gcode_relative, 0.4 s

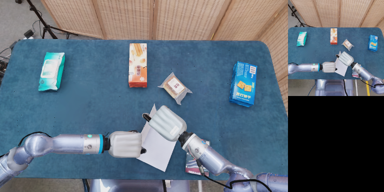R 392 -71 181, 14 31 -94, 42 84 34, 65, tips -31 81 129, -46 136 146, -40 75 88, -58 70 83, -71 71 70. L 305 20 136, 1 -7 -100, -11 -99 7, 34, tips 3 92 120, 20 126 147, 25 77 92, 37 78 76, 51 81 62. Camera 221 -24 843, 37 0 -93, 2 -100 0

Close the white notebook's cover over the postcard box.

T1 G91 G1 X-21.1 Y-37.9 Z-13.0 A-1.9 B0.6 C3.3 S81.3
T1 M100 (thumb) -0.7 -2.4 2.0
T1 M100 (index) 0.2 3.4 -0.1
T2 G91 G1 X9.8 Y21.2 Z-2.9 A-6.9 B0.5 C-0.3 S31.6
